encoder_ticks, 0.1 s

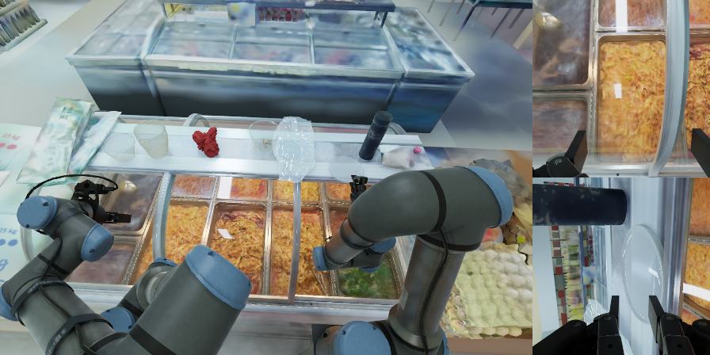R joints -81 -117 -146 63 81 92, 545 -386 636, 94 0 -33, -33 0 -94, 27. L joints -26 -57 -145 -55 66 60, 339 449 635, 45 1 -89, 0 -100 -1, 88. Camera -66 -61 1406, 62 1 -78, 4 -100 2
1126,719,391,2765,2973,3095,27,1749,1404,399,1421,2801,2732,88

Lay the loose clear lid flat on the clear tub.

1135,558,384,3009,2961,3086,28,1749,1404,399,1421,2801,2732,88
